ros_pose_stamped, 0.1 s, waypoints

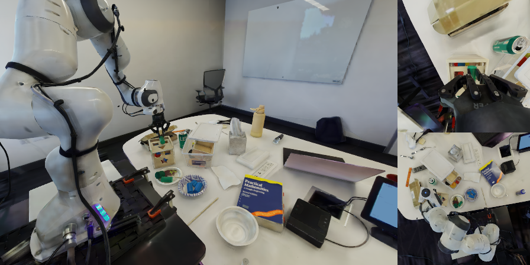R 456 346 168, 2 1 -100, 92 -39 1, 21. Camera 0 -485 631, 62 65 -44, 72 -70 -2
pose: {position: {x: 0.4555, y: 0.3461, z: 0.1679}, orientation: {x: -0.835, y: -0.551, z: -0.011, w: 0.002}}
gripper: {position: 0.0211}

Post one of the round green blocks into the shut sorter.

pose: {position: {x: 0.4600, y: 0.3430, z: 0.1499}, orientation: {x: -0.843, y: -0.537, z: 0.000, w: -0.002}}
gripper: {position: 0.0002}
